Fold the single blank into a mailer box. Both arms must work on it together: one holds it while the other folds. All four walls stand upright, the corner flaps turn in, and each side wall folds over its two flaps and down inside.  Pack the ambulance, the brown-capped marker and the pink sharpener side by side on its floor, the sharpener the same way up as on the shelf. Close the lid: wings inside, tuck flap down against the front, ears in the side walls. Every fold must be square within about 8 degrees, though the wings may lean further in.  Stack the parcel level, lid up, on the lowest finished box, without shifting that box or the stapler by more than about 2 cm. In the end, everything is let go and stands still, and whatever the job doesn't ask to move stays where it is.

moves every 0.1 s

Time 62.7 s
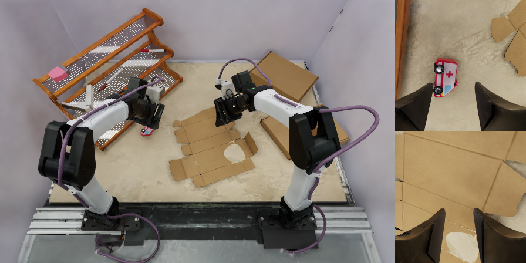C560 R524700374448582525578534552041 L455700374521588543591498459058

R492497502501499504500 L528481487505471495500
R493497500500499504500 L526484488506468494500
R493498499500499504500 L526485492507467494500
R494498498499499503500 L526483495508466494495
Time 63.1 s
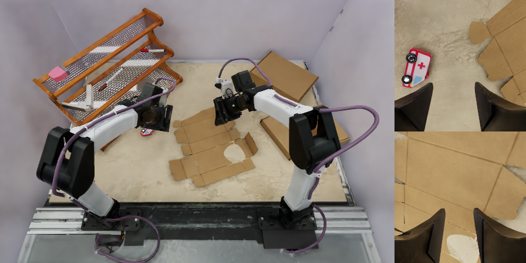C560 R523699375446580526577535553041 L465698369514587548598494481058

R496499498 L526482496509465494495
R498500498 L525482496510465494495
L524481497510465494500
L520482498510464494500
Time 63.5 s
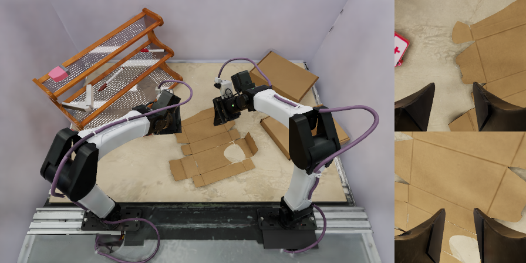C560 R522699375445579525577536553041 L474697365507584554600490503053

L517484500510464494500
L510494502508471496500
L502504502506479499500
L497509502504486501500
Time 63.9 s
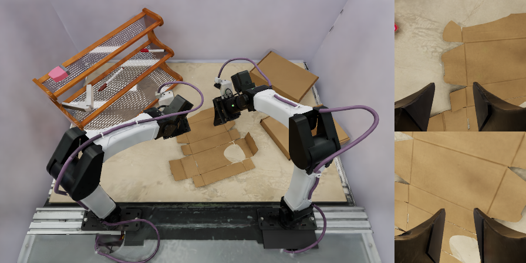C560 R522699375445579525576537553041 L480696364498581559595483526053

L495508502503490502500
L497508501503493502500
L499508501503495503500
L499508501504495503500
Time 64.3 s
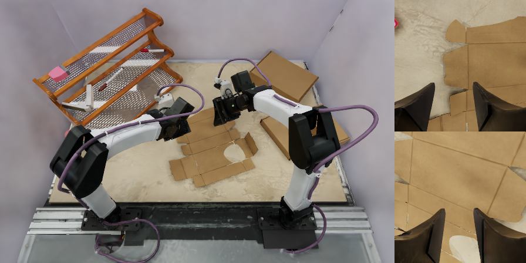C560 R522699375445580525577537553041 L480699364496581558594483530053

L500508501504496503500
L499507501504496502500
L498503502504496502500
L498500503504496502500
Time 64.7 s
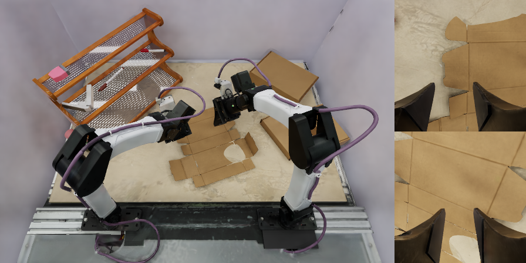C560 R522699375445580525577537553041 L481702364495581559594483531053

L498498503504496503500
L497498503503496503500
L497498502503497503500
L497497502503497503500
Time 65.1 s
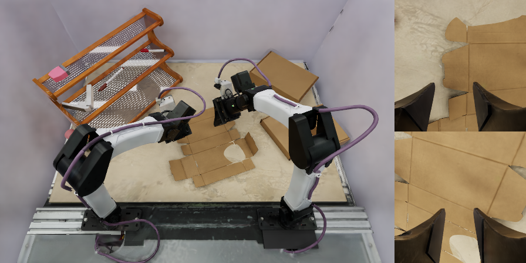C560 R522699374445580524577537553041 L481702364495581559593483532053

L497496502503497503500
L498497502502498502500
L498498501
L498498501
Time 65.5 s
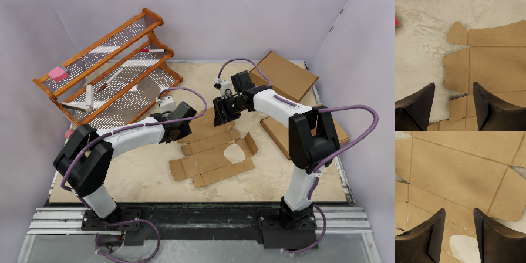C560 R522699374445580524577537553041 L480702365492579561593484533053

hold
hold
hold
R496510505501501500472 L501509502
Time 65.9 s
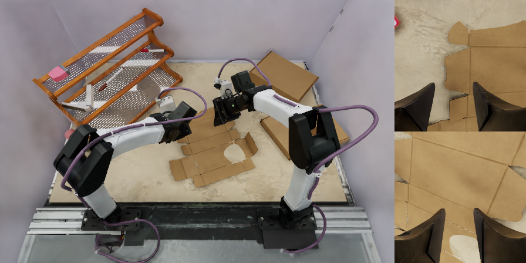C560 R522699374445580524577537553041 L480702364491579561593484534053

R493519507501501500471 L501516504
R492522508501501500479 L501518504
R492523508501501500486 L501517504
R493519508502501501488 L501514503
